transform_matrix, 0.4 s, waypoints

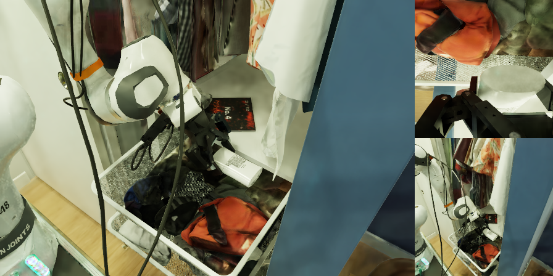R 440 -154 17, 16 -56 -81, 98 20 6, 70. Camera -28 -469 653, 56 44 -70, 62 -78 0
matrix: -0.133 0.977 0.165 0.440 0.801 0.204 -0.562 -0.154 -0.583 0.057 -0.810 0.017; gripper: 0.070

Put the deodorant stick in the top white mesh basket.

matrix: -0.009 0.997 0.077 0.372 0.805 0.052 -0.590 -0.096 -0.593 0.057 -0.804 -0.023; gripper: 0.030
